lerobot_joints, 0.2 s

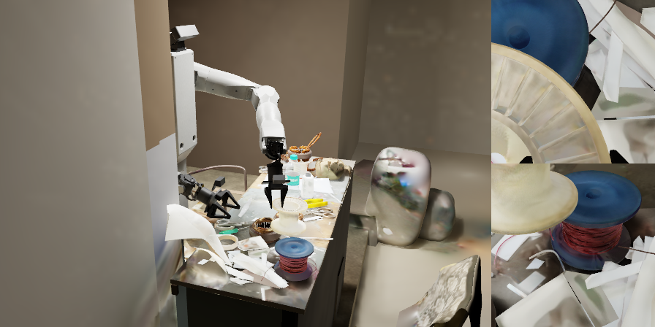R joints 31 -3 -4 125 -5 -25 0, 444 -253 184, 93 -2 -37, -2 -100 -2, 89. L joints 76 13 -98 -78 81 47 -3, 606 -218 218, 20 -45 -87, -91 -41 1, 37. Camera 1002 -1657 928, -32 88 -34, 94 34 0
{"right_j1.pos": 31.1, "right_j2.pos": -3.0, "right_j3.pos": -3.5, "right_j4.pos": 124.9, "right_j5.pos": -5.3, "right_j6.pos": -25.4, "right_j7.pos": -0.1, "right_grip.pos": 99, "left_j1.pos": 76.1, "left_j2.pos": 12.8, "left_j3.pos": -98.4, "left_j4.pos": -78.3, "left_j5.pos": 81.5, "left_j6.pos": 46.7, "left_j7.pos": -3.2, "left_grip.pos": 41}

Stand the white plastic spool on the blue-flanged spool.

{"right_j1.pos": 31.1, "right_j2.pos": -3.0, "right_j3.pos": -3.5, "right_j4.pos": 124.9, "right_j5.pos": -5.3, "right_j6.pos": -25.4, "right_j7.pos": -0.1, "right_grip.pos": 99, "left_j1.pos": 76.4, "left_j2.pos": 8.6, "left_j3.pos": -98.7, "left_j4.pos": -72.6, "left_j5.pos": 80.7, "left_j6.pos": 46.6, "left_j7.pos": -1.1, "left_grip.pos": 0}
